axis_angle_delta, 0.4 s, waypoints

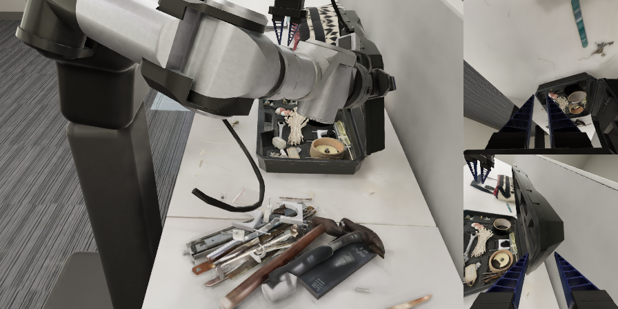R 528 31 231, 45 81 -37, 86 -29 41, 55. L 351 493 161, -6 -20 -98, 94 -34 1, 27. Camera 290 -860 670, -7 82 -57, 100 7 -1

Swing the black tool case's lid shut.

right position: -6.6 -0.6 -0.8; rotation: -0.49 -0.69 0.53 15.9; gripper: 5.4
left position: 0.0 0.0 0.0; gripper: 2.7
